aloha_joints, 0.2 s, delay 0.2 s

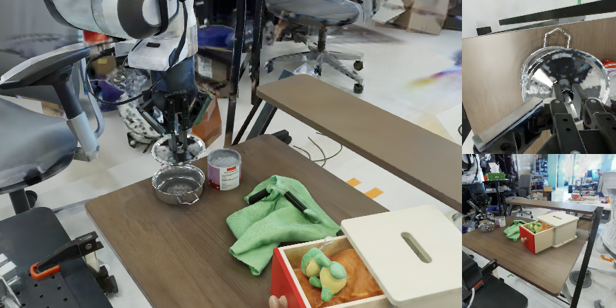R joints 24 28 -1 -116 -1 145 120, 551 238 105, 0 0 -100, 100 -10 0, 17. Camera 235 -422 546, 46 70 -54, 84 -55 0
[0.418, 0.486, -0.012, -2.030, -0.025, 2.524, 2.102, 0.19]

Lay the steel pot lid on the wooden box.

[0.416, 0.471, -0.010, -2.038, -0.021, 2.512, 2.098, 0.00]
